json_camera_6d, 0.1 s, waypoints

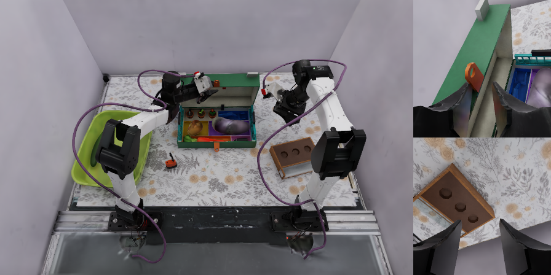R 316 -77 948, -19 36 91, 37 -83 41, 48. L 32 -197 965, 91 -32 24, 34 94 -5, 27. Camera 972, -3 -51 -86
{"right": {"position": [0.316, -0.077, 0.948], "rotation": [-0.908, -0.418, -0.027, 0.371, -0.832, 0.412], "gripper": 0.048}, "left": {"position": [0.032, -0.197, 0.965], "rotation": [0.213, -0.126, -0.969, 0.343, 0.938, -0.047], "gripper": 0.027}}

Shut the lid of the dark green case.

{"right": {"position": [0.316, -0.076, 0.948], "rotation": [-0.913, -0.407, -0.024, 0.360, -0.834, 0.418], "gripper": 0.048}, "left": {"position": [0.052, -0.120, 0.948], "rotation": [0.212, 0.054, -0.976, 0.127, 0.988, 0.082], "gripper": 0.026}}
